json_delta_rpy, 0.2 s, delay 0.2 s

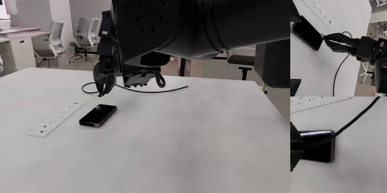R 544 54 89, 8 42 -91, -100 3 -7, 15. L 414 223 190, 40 -75 -53, -89 -46 -1, 99. Camera 242 768 362, 19 -91 -37, -98 -21 0

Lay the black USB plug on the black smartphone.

{"right": {"position": {"x": -1.3, "y": 11.9, "z": -8.7}, "grip": 0.00}, "left": {"grip": 0.93}}
